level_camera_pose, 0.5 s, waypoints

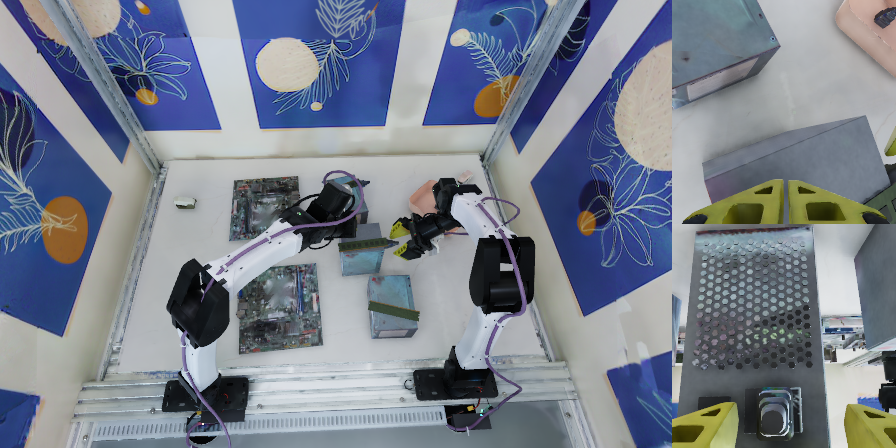R 166 869 475, -73 67 -10, 11 -3 -99, 46. L 43 818 508, 44 75 49, 90 -38 -22, 0. Camera 1002, 1 85 53, 100 -1 0
R542717369427567490511497401046 L511705377544575549590462478000

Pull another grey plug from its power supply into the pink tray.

R538720370426567493508499400046 L511711378541579546591465478000
